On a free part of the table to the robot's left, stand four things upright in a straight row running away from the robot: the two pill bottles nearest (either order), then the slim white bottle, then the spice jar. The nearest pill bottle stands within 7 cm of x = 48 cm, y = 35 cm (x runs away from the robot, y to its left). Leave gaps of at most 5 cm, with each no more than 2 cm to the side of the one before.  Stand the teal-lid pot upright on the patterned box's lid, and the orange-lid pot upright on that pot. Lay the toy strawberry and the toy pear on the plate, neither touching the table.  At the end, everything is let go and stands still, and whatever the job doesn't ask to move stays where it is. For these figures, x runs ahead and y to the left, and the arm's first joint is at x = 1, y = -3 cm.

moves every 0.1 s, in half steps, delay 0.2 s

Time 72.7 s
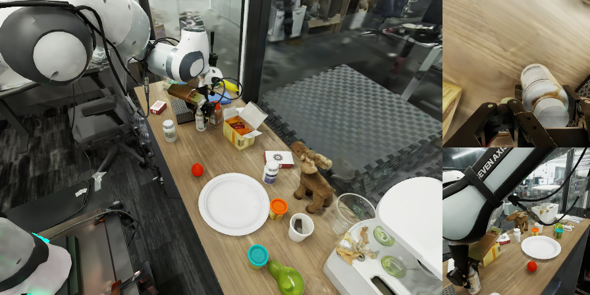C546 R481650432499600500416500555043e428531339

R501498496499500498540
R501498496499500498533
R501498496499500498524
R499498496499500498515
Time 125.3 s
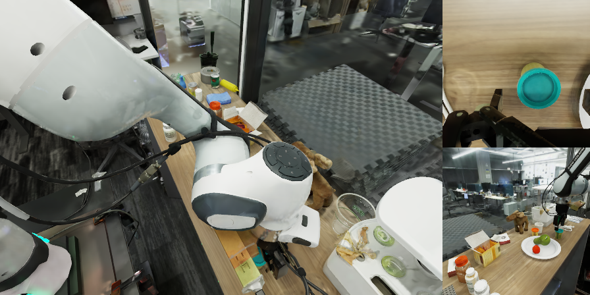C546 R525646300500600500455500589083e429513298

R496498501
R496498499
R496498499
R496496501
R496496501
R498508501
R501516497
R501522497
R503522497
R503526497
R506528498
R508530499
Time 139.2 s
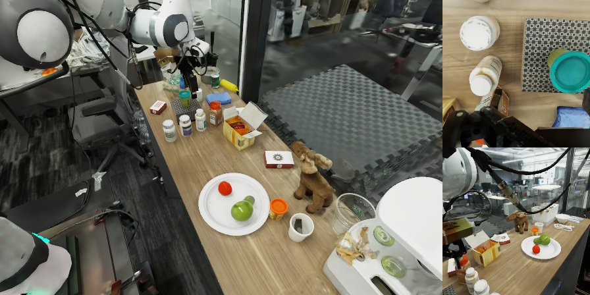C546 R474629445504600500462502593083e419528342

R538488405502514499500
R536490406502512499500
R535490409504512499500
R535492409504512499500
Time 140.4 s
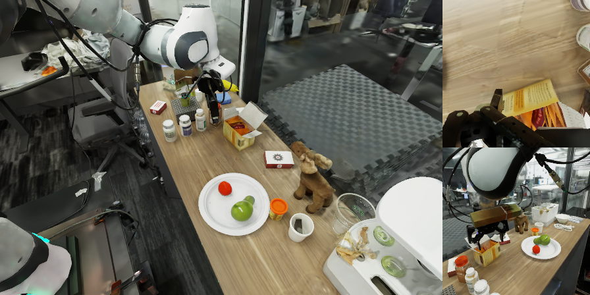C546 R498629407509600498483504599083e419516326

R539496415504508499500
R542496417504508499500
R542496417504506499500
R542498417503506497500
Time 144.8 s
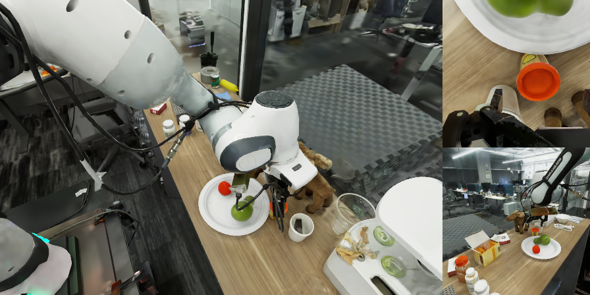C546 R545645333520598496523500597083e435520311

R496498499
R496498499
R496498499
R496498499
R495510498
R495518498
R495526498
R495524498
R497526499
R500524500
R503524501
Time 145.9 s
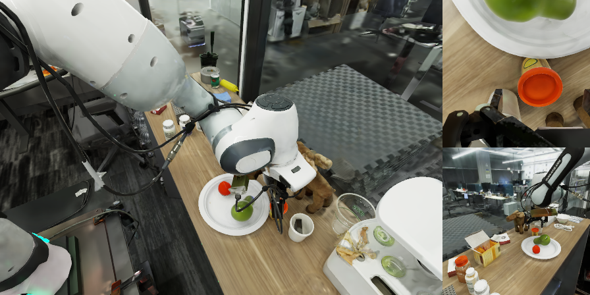C546 R544648333519598495523500597083e436521312

R504526501
R504526501
R504520501
R505514502
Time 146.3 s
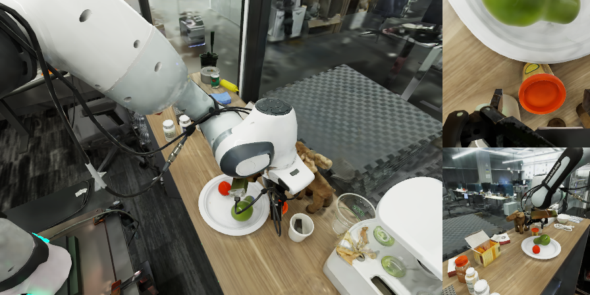C546 R544650333518598495523501597083e437522312

R505510502
R505506502
R505506502
R505506502
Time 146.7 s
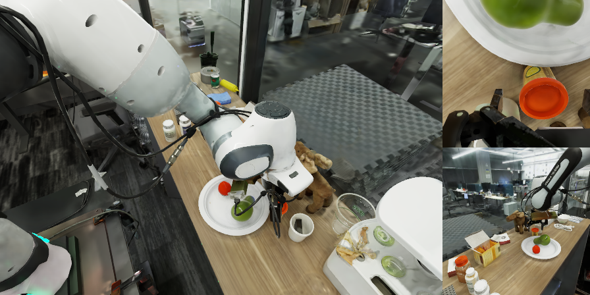C546 R544652333518598495523501597083e438523312

R503506501
R502506499
hold
hold
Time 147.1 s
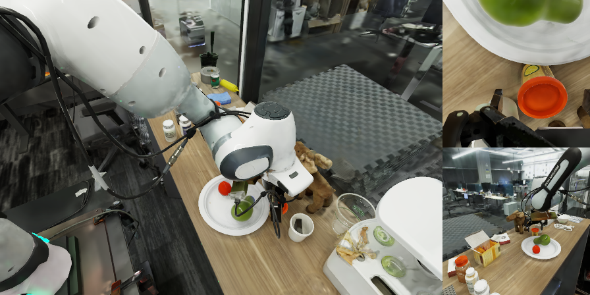C546 R545652333520598496523500597083e438523313

hold
hold
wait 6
R497498499500500500460
R497498499500500500460
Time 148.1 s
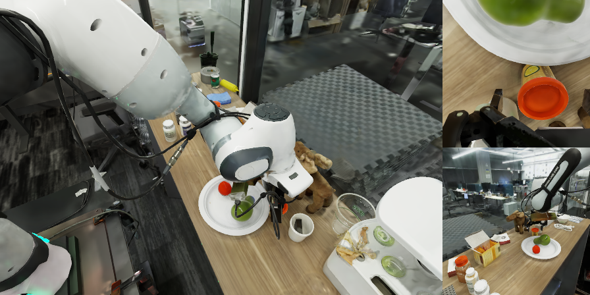C546 R545653333520598496523500597083e438523313

R497498499500500500460
R498498501500500500460
R498496501500500500460
R498496501500500500460
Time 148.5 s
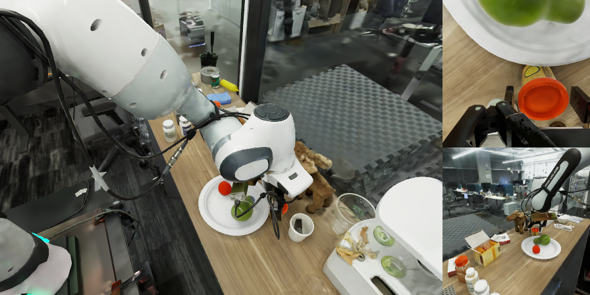C546 R545653333520598496523500597051e438523313

R498498501500500500460
R498498501500500500460
R498498501500500500460
hold
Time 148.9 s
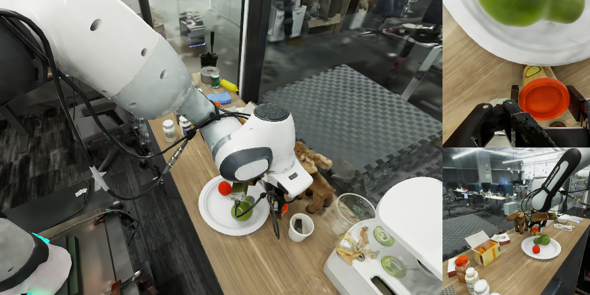C546 R545653333520598496523500597050e438523312

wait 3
R510474503500498500490
R517452506500496500490
R510426516498492501490
R498408524498488501490
R482408538497486503490
R468416548495486504490
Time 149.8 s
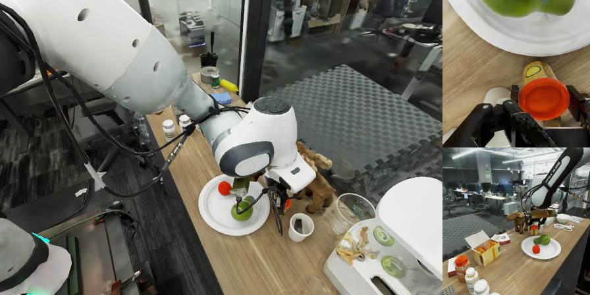C546 R546645335522598497521498598050e435520312

R456430554496486506490
R448444555495486504490
R443454553493486505490
R440458552493486505490
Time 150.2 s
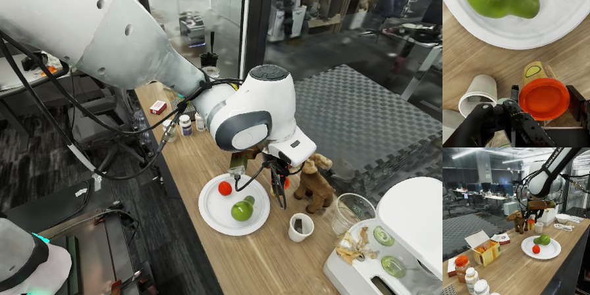C546 R542633344522598500515497599050e429515311

R439462554493488505490
R439464554492488503490
R439466556492490503490
R438470557492492503490
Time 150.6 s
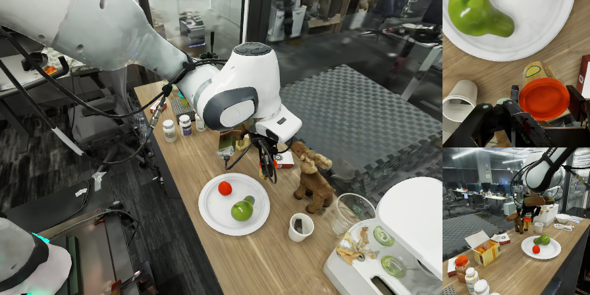C546 R534627354521598502506497600050e423512311

R440472558494492502490
R440474558494492500490
R445476558494492500490
R445476560492494501490
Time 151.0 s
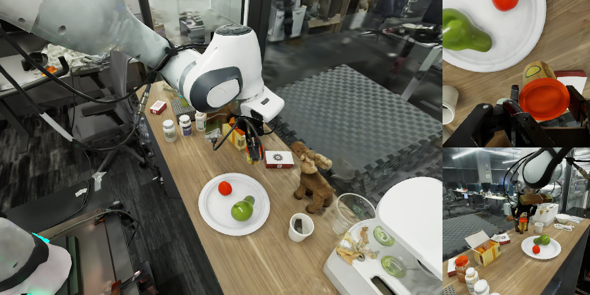C546 R525623366521598503499497600050e418510311

R448478561492494501490
R450478563492494501490
R450480563494492500490
R453482564494492500490
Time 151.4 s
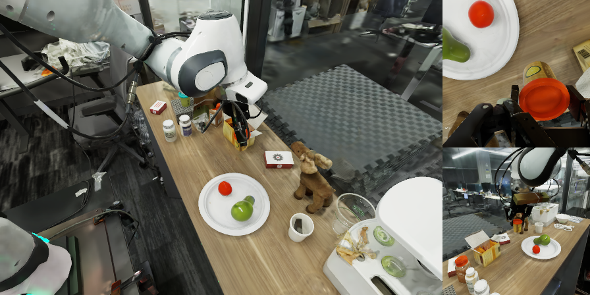C546 R516620377521598504493497600050e414508312

R455482563494494500490
R457484563491494499490
R458484566491494499490
R461482567493494498490
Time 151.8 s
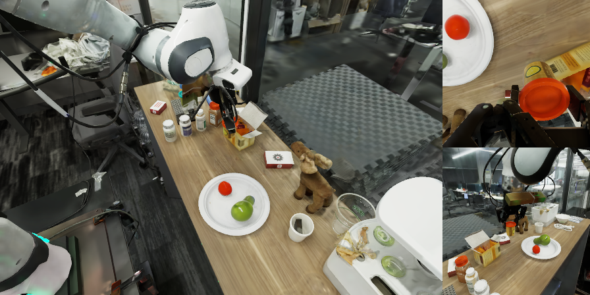C546 R508618388520598506486497599050e412508313

R462482571493494498490
R465482572493494498490
R466484572493494498490
R468486576493494498490
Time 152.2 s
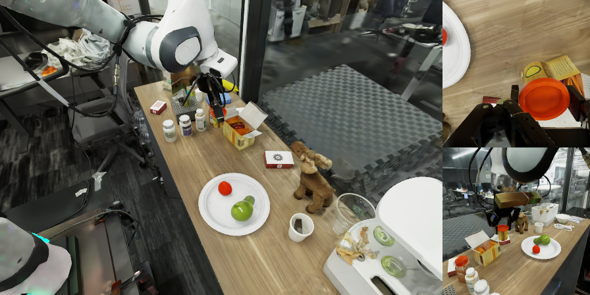C546 R499616400519598507480497598050e410508315

R470490577491494499490
R471492579491494499490
R472496582491494499490
R475500584492494496490
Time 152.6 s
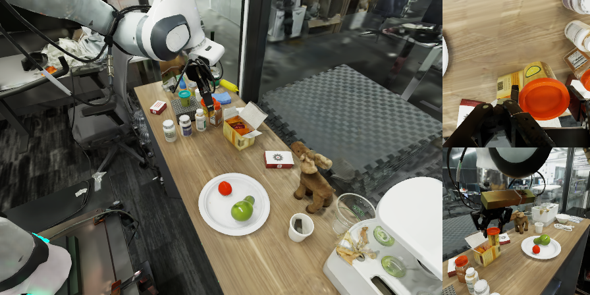C546 R490614410519598509473497596050e408508317

R476502585492494496490
R476504585492496496490
R474504586493496498490
R474504586493496498490
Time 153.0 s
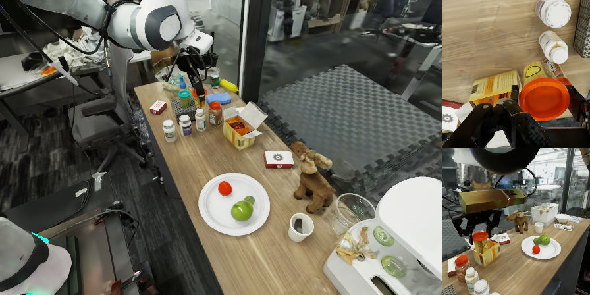C546 R482613422519598510467497594050e408509321

R475504588493494498490
R475506588492494496490
R475510588492494496490
R475514588492496496490
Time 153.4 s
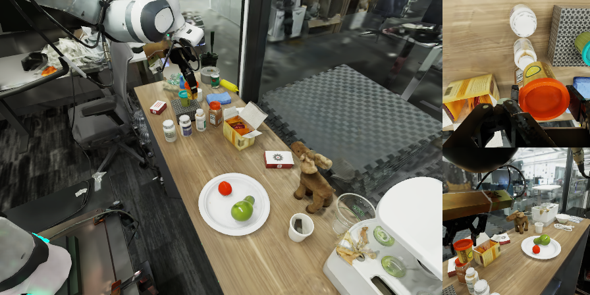C546 R474612434518598511461497592050e408512326

R475518590492496496490
R479522584492496496490
R492520567494498496490
R499528556494502496490
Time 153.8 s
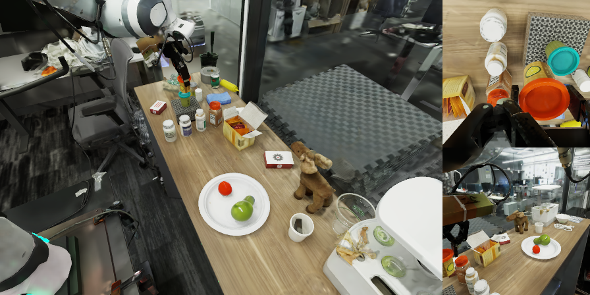C546 R466613445517598512455497589050e408515332

R506530545494504496490
R506532540493504498490
R507532536495504498490
R510526528494504496490
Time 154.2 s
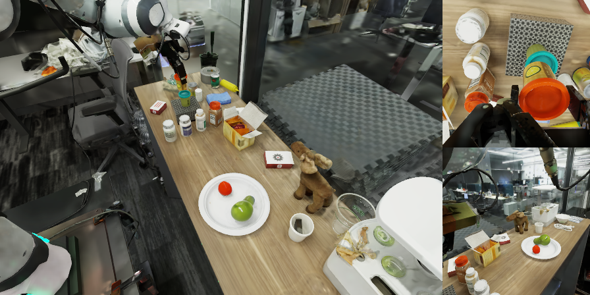C546 R463616452517598512453497588050e409518336

R514524521494506496490
R517524517494506496490
R518526515494506496490
R519528512496506495490
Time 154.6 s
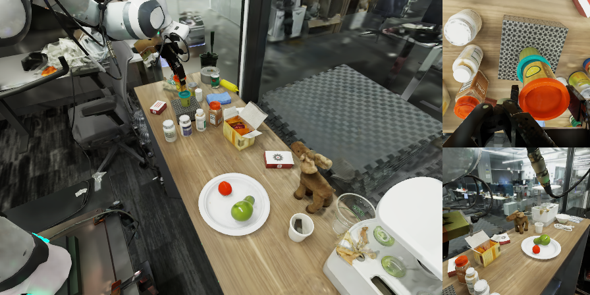C546 R462618454516598512452498588050e410520339

R519530512496508495490
R518528515496508495490
R518522515498506494490
R519518517498506494490
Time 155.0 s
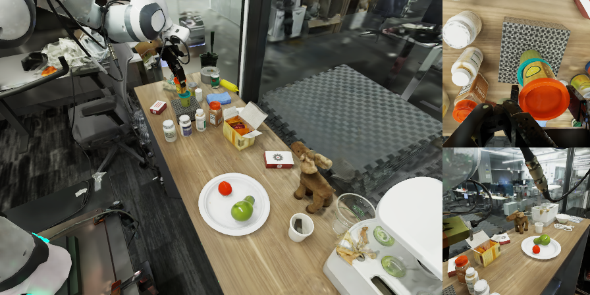C546 R462621453516598510453499588050e410521340

R521512516499506496490
R521510516499506496490
R521510516499506496490
R521512516499506496490
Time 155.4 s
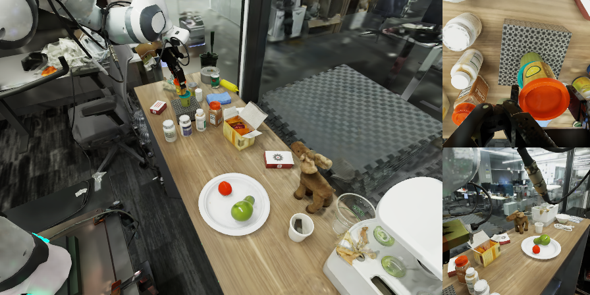C546 R462622453516598510453499588050e410521340

R519512512499506496490
R513510508
R510504503
R504498499
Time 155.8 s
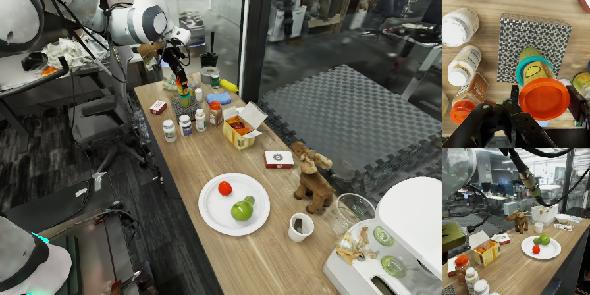C546 R464623456518598510455499589050e411523342

R501498496
R497498492
R498498494
R498498494
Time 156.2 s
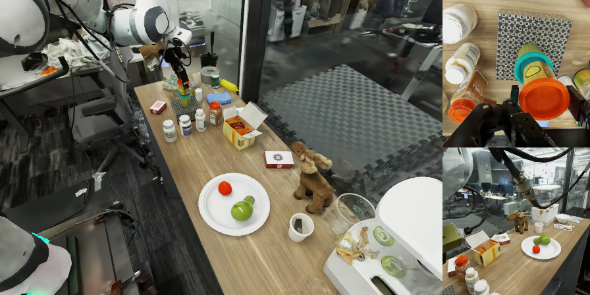C546 R464623456518598510455500589050e412524343

R498498494
R499498496
R499498496
R499498496
R499498496
R499498496500498500533
R499498496500498500533
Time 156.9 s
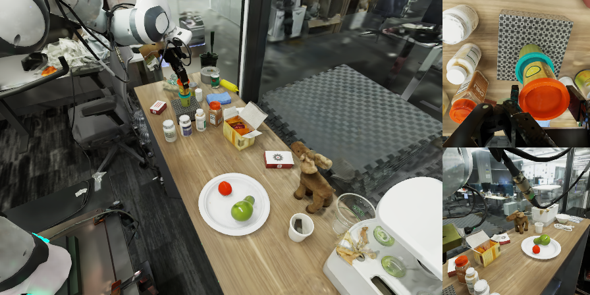C546 R464623456518598509455500589050e412524343

R499498496500498500533
R499498496500498500526
R499498496500498500517
R499500496500498500508
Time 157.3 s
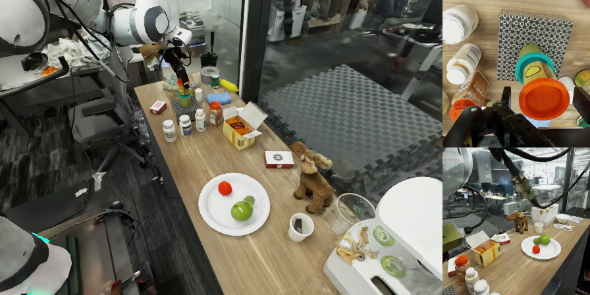C546 R464623456518598509455500589075e412524343

R499500496
R497502497
R499502496
R499502496
hold
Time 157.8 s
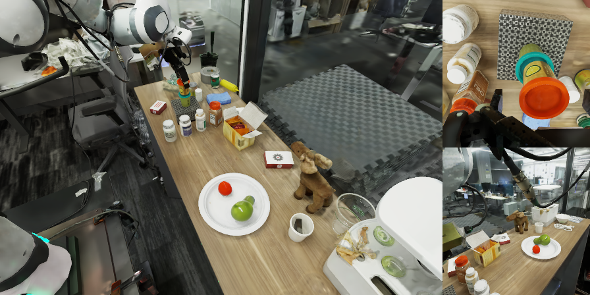C546 R464623456518598509455500589083e411524342

hold
hold
R497482499
R496464495
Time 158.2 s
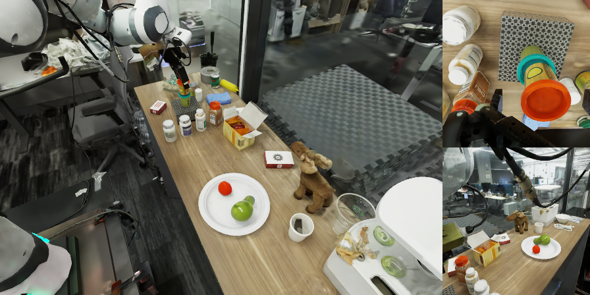C546 R464623455518598509455500589083e411523342

R489438483
R483418470
R477416461
R473418461
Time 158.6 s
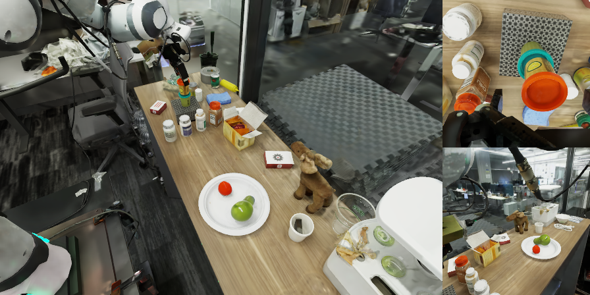C546 R464617454519598510454500589083e410521339

R472438463
R470454470
R476476481500502506500
R480492492500502506500
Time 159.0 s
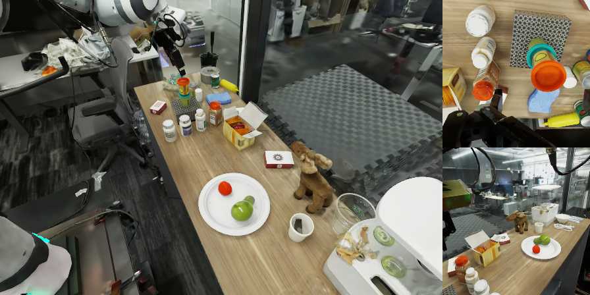C546 R463605449521597509454501589083e407515333

R485502499500502506500
R486506503500502506500
R487506505500502506500
R488502507500502506500
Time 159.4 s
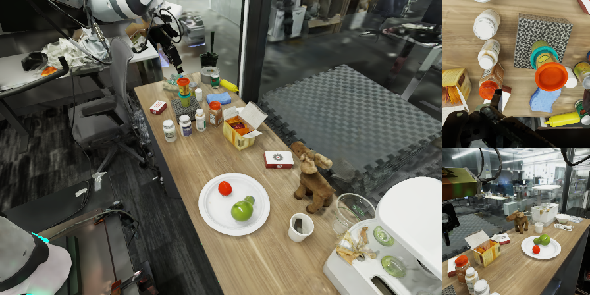C546 R462603447521597509454502589083e405514331

R489502506
R494500506
R498500507
R502498506
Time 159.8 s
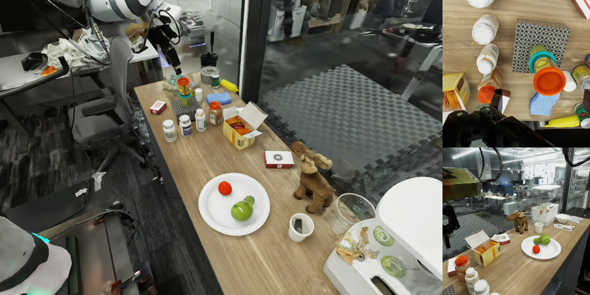C546 R460604447519598509455501589083e405513331

R504498505
R506498504
R504500505
R504502505
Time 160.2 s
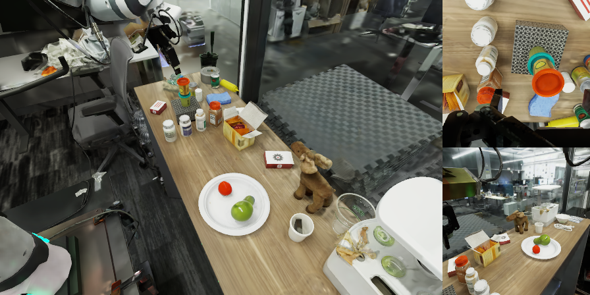C546 R460603447519598509455501589083e405514331

R502504506
R502504506
R501504504
hold
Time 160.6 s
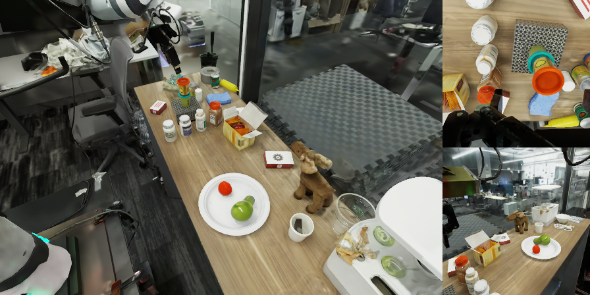C546 R460603447519598509455500589083e406514331

hold
hold
hold
hold
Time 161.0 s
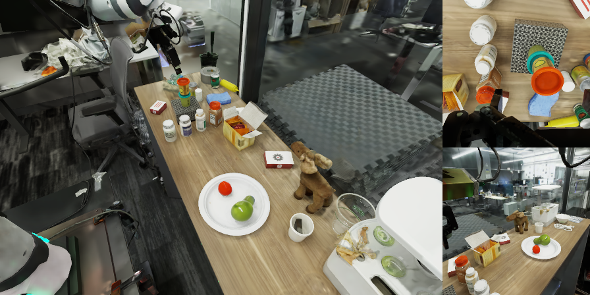C546 R460604448518598509455500589083e406514332

hold
hold
hold
hold
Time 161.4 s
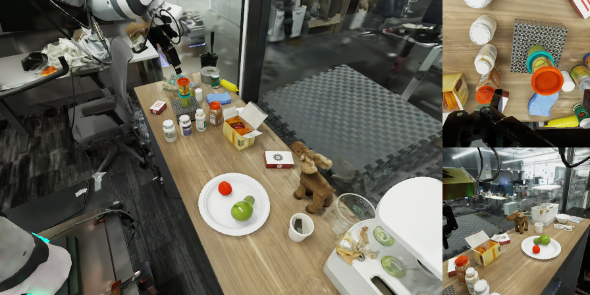C546 R460604448518598509455500589083e406514332

hold
hold
hold
hold
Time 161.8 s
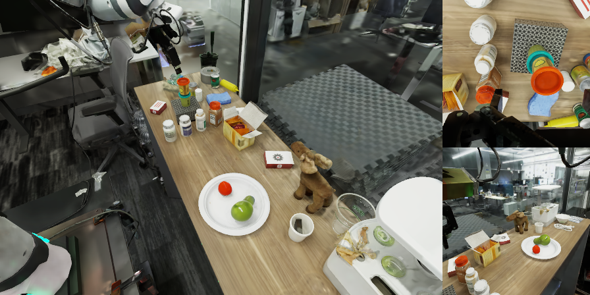C546 R460604448518598509455500589083e406514332

hold
hold
hold
hold
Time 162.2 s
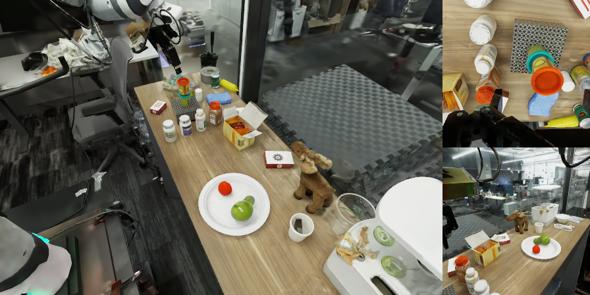C546 R460604448518598509455500589083e406514332

done
